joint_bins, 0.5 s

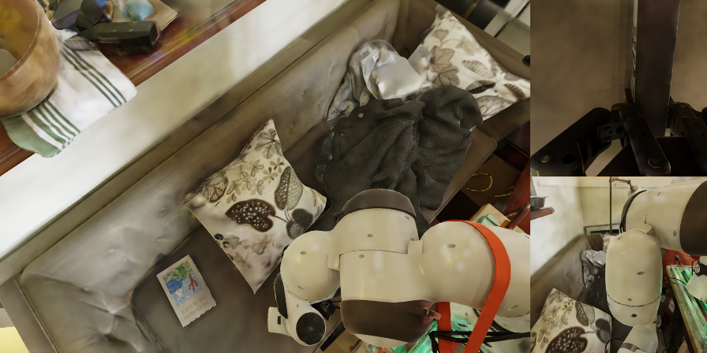R joints 38 75 5 -105 -114 171 61, 240 329 12, 9 0 -100, -100 -4 -9, 27. Camera 322 371 1122, 29 -26 -92, -66 -75 0

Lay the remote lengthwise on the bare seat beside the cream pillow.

127 130 128 130 128 129 127 170
